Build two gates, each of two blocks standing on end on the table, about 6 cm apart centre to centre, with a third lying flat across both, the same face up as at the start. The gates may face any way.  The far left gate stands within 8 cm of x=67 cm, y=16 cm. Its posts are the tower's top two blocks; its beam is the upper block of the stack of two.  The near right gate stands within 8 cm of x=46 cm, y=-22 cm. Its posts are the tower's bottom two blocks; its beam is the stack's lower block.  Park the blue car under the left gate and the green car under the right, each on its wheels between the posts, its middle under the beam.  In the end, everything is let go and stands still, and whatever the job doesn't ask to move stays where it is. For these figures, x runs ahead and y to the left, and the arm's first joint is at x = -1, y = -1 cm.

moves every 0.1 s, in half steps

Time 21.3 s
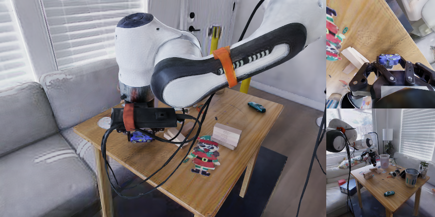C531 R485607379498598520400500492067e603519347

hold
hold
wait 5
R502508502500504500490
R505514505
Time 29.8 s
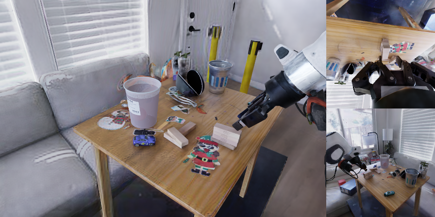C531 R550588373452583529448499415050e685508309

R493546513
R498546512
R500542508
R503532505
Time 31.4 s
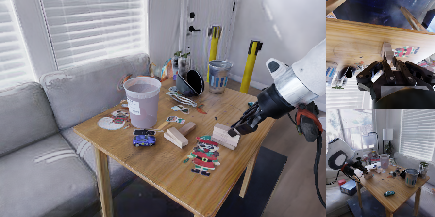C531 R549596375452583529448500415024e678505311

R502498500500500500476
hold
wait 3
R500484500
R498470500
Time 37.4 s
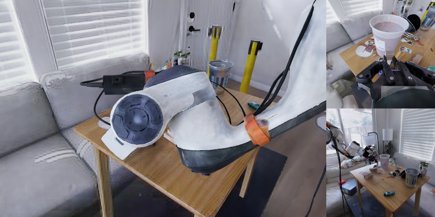C531 R486594386494556583600500507024e603516325

R494498501
R494496501
R494496501
R496496501
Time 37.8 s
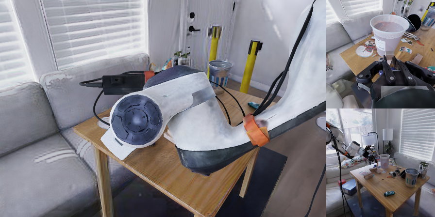C531 R486593386494556583600500507024e602516325

hold
hold
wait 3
R502508502498502498490
R500518502496502499490
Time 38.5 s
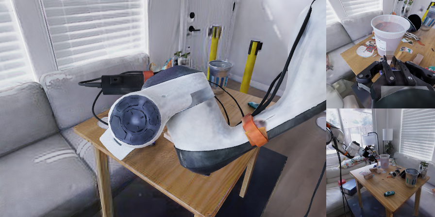C531 R485594386494556583600500507024e602516325

R500522502
R502524500
R502522500
R500518500
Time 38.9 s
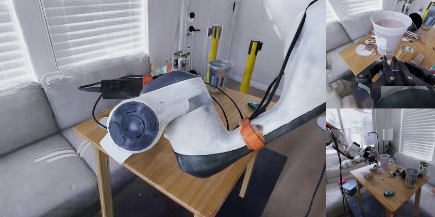C531 R485596386495556583600499506024e601517325

R500512500
R500508500
R500506500
R500506500
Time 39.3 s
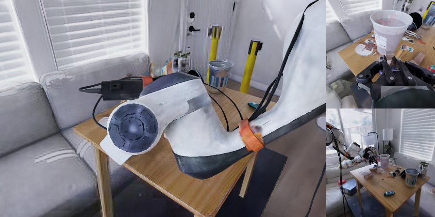C531 R485597386495556583600499506024e600517325

R500506500
R500504500
R502504498
R503504496
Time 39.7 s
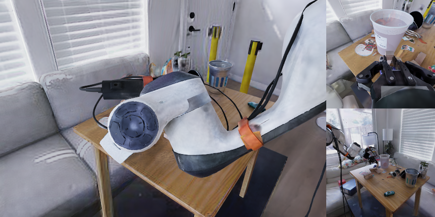C531 R485597387495557582600500506024e600517325

R501502496496500499527
R501502496498500500527
R502500498498500498527
R502498500498500498519
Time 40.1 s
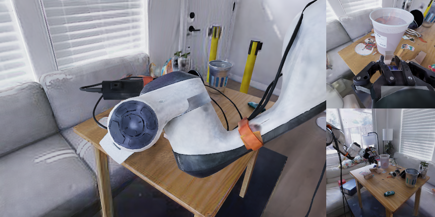C531 R485598386495558582600501506045e600517326

R502498500500498498510
hold
hold
hold
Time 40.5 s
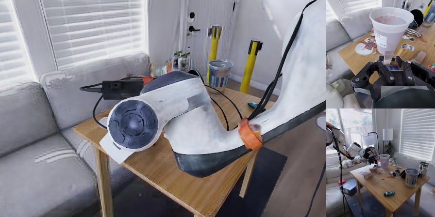C531 R485598386495558581600501506051e600517326

hold
hold
hold
hold
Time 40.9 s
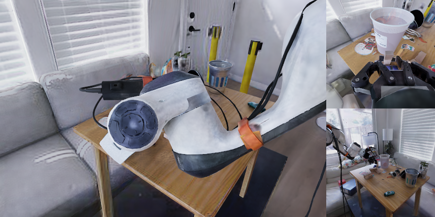C531 R485598386495558581600500506051e600517326

hold
R501478496
R500460490500500500500
R508434481490514500500
R516416475482528500500
R527414469469546502500
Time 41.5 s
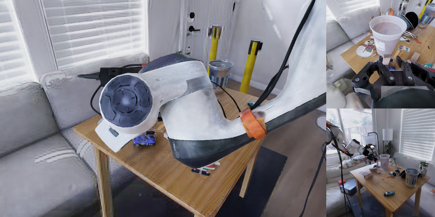C531 R486589384500562579600501499051e602516326

R531424470461558502500
R539440471456564505500
R540458474456566507500
R542476476457566511500
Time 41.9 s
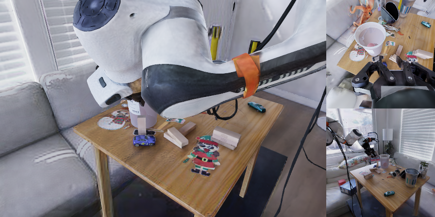C531 R495577380518578560595501469051e601517327

R546488477458568516500
R552496476461570520500
R558498476463572523500
R565500473464572527500
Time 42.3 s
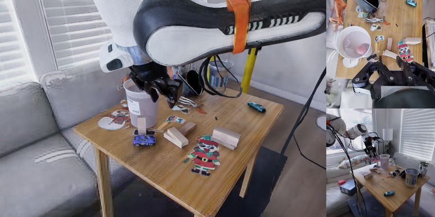C531 R502575379525590535580501440051e602516332

R574500471465572529500
R584504471469572532500
R588510471470572535500
R594518473474574537500
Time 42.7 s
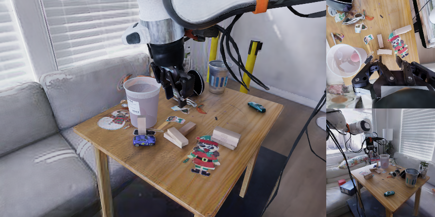C531 R511574378516598512555501417051e614510335

R598522474478574538500
R600528472481574541500
R600532470483574543500
R602534470486572546500
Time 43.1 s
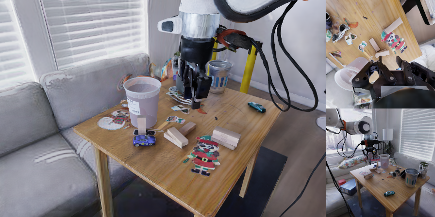C531 R521576378497600502523502403051e634502332

R602536472488572547500
R604538473492572547500
R601538474496572546500
R600540474500572547500
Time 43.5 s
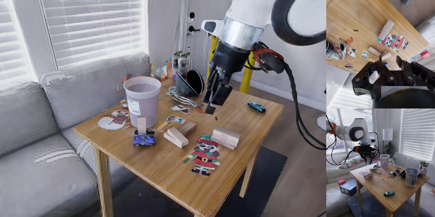C531 R532579377474596505488503401051e657500326

R597540476505572546500
R592542481508566540500
R589542486511562537500
R582542491512552531500
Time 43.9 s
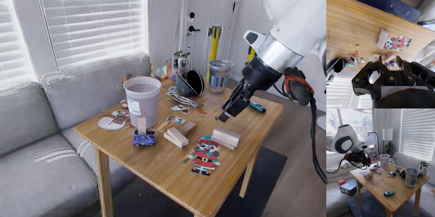C531 R541583375459589518461501408051e674502317

R577544496511544525500
R562544499509532516500
R547542502504522509500
R530530502501514506500
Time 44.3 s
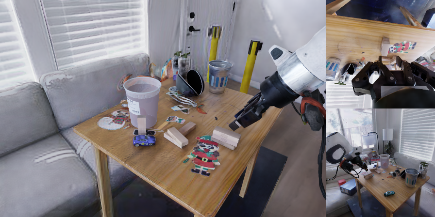C531 R550589375454583530446501416051e681507307

R518518504499510504500
R510510502500508502500
R506506501500506500500
R506506501500506500500
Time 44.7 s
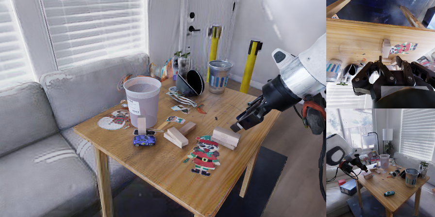C531 R551590375453583531445500417051e682507306

R506506501500506500500
R506504501
R504502501
hold
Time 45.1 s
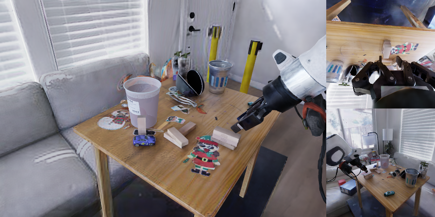C531 R551591375454583532443500418051e682507306

hold
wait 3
R498514502
R496528501
R493538503
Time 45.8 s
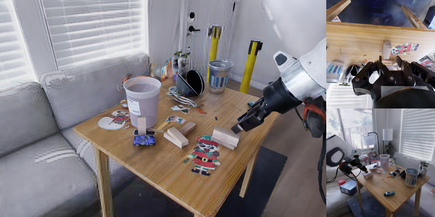C531 R551592375454582533443500418051e681507305

R491544504
R489542504
R489538506
R489528504
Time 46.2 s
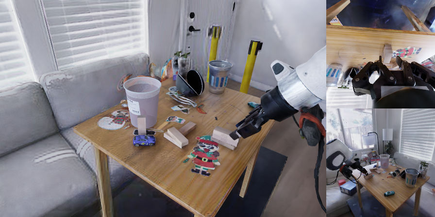C531 R551598375454583533443501418051e678506306

R489522504
R491514504
R491510502
R493506503
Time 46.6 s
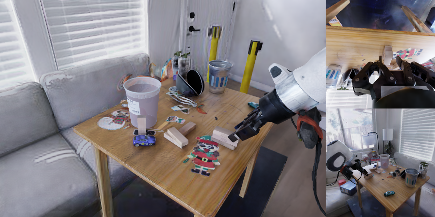C531 R551599375454583533443500418051e676505307

R493504503
R493504503498500500460
R493504503498500500460
R493504503498500500460
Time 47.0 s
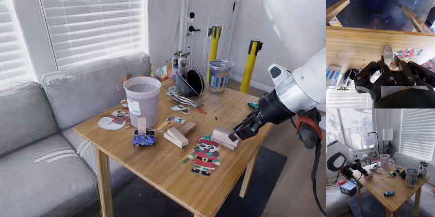C531 R551600375454583532443500418034e676505307

R493502503498500500461
R493500503498500500471
R495500503498500500476
R498500502500500500476
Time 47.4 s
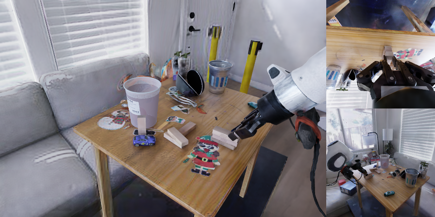C531 R550600376454583532443500418024e675504308

R498500502500500500476
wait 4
R502482500
R502464500498498500490
R496442497494484491490
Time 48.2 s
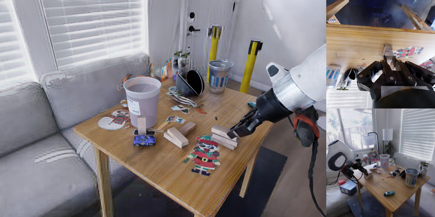C531 R549598377454583532443500418024e675504309

R491424492489470483490
R479420483485452472490
R468426475481440465490
R455442470480434459490
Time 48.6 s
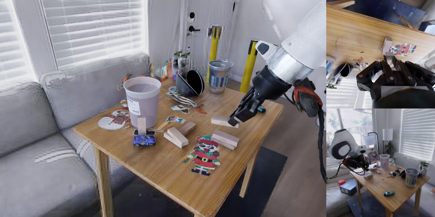C531 R548589377460589522456502410024e679504315

R441454469480430457490
R429468469485428454490
R423476469488426452490
R418482471490426449490
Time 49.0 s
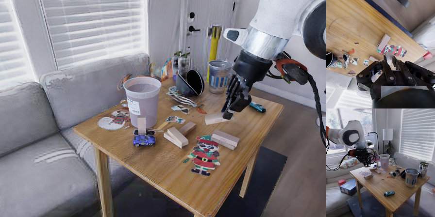C531 R542582375479598506492504400024e665500325

R416484470494426450490
R414486472498426451490
R416486472502426451490
R419486477508426453490
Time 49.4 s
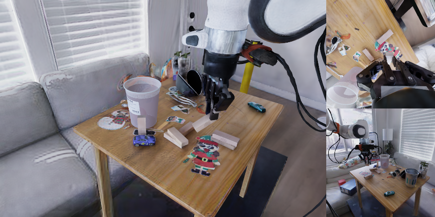C531 R531582373502600503527503404024e642500330

R421484477512426451490
R421484477518428455490
R421484477520428455490
R421484475525428458490
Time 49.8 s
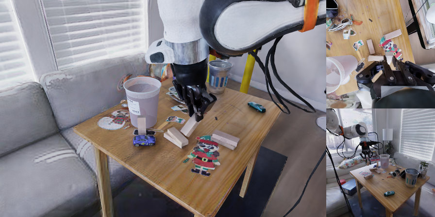C531 R521582372521596519558503419024e623505331

R423484476527428461490
R423486476530428463490
R426486474532430466490
R430488475533432470490
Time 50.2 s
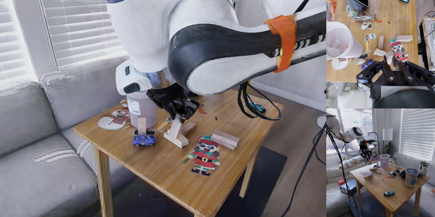C531 R511582371526587541581504441024e611510328

R434488476534432473490
R437490477534436476490
R437492477533438480490
R444496476530442486490
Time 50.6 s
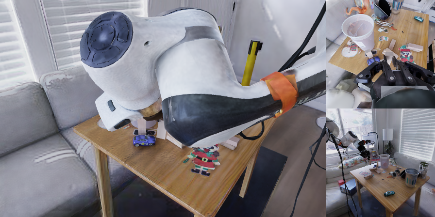C531 R500582370518572567596502472024e605514324

R454500478527444487490
R462504478524450491490
R468504479522454492490
R470510479518462494490
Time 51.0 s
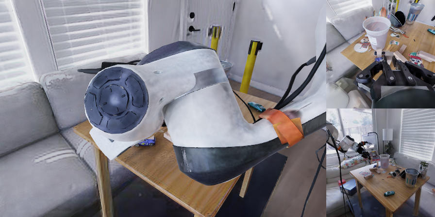C531 R492584370505562579600502492024e605514322

R470514479515466495490
R479518481509476496490
R489524485505482497490
R497518485500490498490
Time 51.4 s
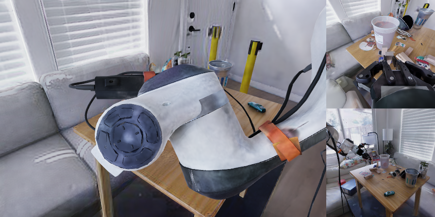C531 R487588370496555583600500505024e604515322

R503508486498492500490
R505498487
R505494487
R507492485
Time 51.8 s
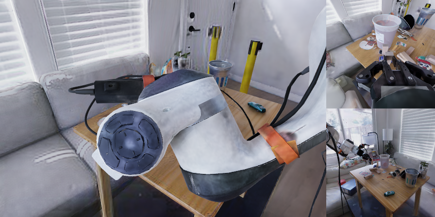C531 R487589370495555583600499506024e604515322

R507492485
R510508492
R510522500
R509526504
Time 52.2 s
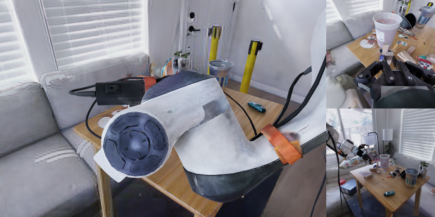C531 R487591369494556582600500508024e604514322

R507526508
R505516507
R503508505
hold
